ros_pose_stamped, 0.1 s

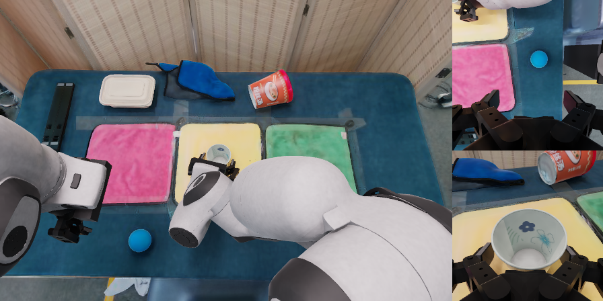R 552 21 41, 81 -15 -57, -19 -98 0, 85. L 330 246 307, 1 1 -100, -100 4 -1, 85. Camera 215 -35 869, 41 4 -91, 5 -100 -2
right_pose: {position: {x: 0.5516, y: 0.0207, z: 0.0410}, orientation: {x: 0.882, y: -0.085, z: 0.461, w: 0.043}}
right_gripper: {position: 0.0847}
left_pose: {position: {x: 0.3300, y: 0.2463, z: 0.3069}, orientation: {x: -0.694, y: 0.720, z: 0.001, w: 0.009}}
left_gripper: {position: 0.0849}

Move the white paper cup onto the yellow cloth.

right_pose: {position: {x: 0.5429, y: 0.0213, z: 0.0433}, orientation: {x: 0.882, y: -0.085, z: 0.461, w: 0.043}}
right_gripper: {position: 0.0849}
